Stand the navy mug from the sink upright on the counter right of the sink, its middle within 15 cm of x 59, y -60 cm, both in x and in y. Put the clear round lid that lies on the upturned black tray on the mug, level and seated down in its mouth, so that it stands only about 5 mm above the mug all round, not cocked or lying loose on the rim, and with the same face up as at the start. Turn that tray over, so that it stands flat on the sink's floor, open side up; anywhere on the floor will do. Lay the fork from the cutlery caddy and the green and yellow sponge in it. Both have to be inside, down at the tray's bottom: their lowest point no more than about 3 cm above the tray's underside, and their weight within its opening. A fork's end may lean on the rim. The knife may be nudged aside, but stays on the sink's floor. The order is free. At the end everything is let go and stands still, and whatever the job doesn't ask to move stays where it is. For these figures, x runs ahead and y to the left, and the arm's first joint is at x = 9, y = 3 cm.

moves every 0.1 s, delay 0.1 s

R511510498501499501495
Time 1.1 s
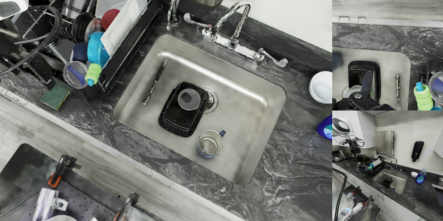C572 R431633308513597482412520543088e404566202

R521521496501498501495
R529528495502497501500
R536533494502496501495
R539534493503495501495
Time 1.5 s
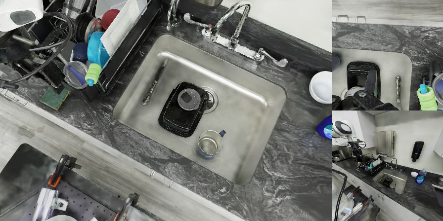C572 R437639308511598482411518542082e405566202

R540534493503494501500
R530524494502495500500
R530524494502495500495
R531526495502495500495
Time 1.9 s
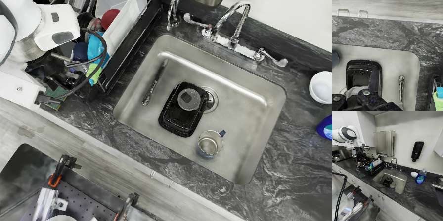C572 R446648306509598484409515540076e406566202

R536530495503494500500
R530525496502495500500
R531526495502495500495
R533527496502495500495
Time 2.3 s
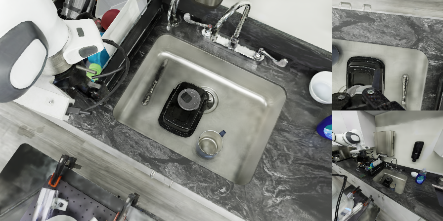C572 R454656305509599486408513537071e407565203

R537531495502495500500
R530524496502496500500
R531526495502496501495
R533527496502495501495
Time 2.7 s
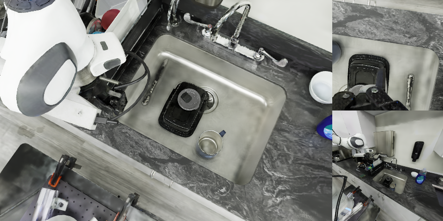C572 R462664304508599488407511535066e409565206

R537531495502494501500
R530525496501495500500
R531527496501495500495
R533528497502495500495
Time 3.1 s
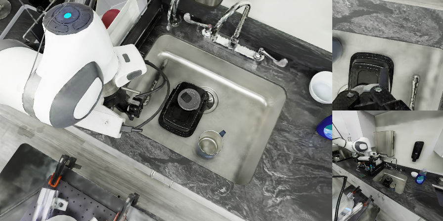C572 R470672303506599490406509532061e412564210

R537532496502495500500
R531525495502496500500
R532527495501495500495
R533528496502495500495
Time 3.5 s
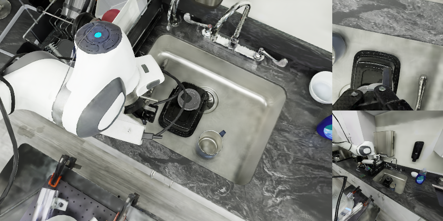C572 R479680302505600492405507529056e417563215

R537531495502494500500
R530525495501495500500
R532527495501495501495
R534528496501495501495
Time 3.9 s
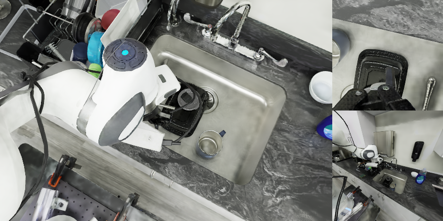C572 R486688300504600494404505526051e422563221

R539531497502495501500
R532524499502496501500
R533526500502496501495
R535527502502496501495
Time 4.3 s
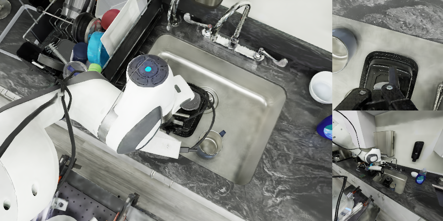C572 R495696298503600495403504522046e428564228

R539531501503495502500
R533525501502496501500
R534527501502496501496
R536529502502496501500
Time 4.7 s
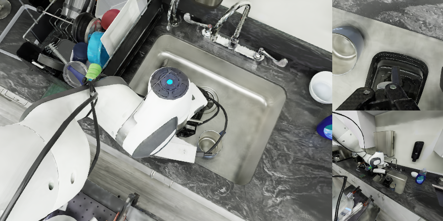C572 R502704297502600496402503519042e434566235

R539532502503496502500
R533526501502497501500
R534530502502497501500
R535532504502497500500
